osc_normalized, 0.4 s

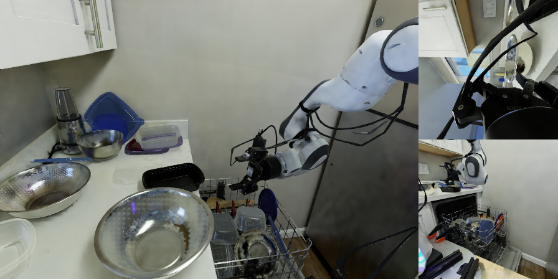R 376 299 166, -25 96 13, -4 13 -99, 88. Camera -110 522 516, 87 -26 -42, -27 -96 4

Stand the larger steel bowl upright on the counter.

done
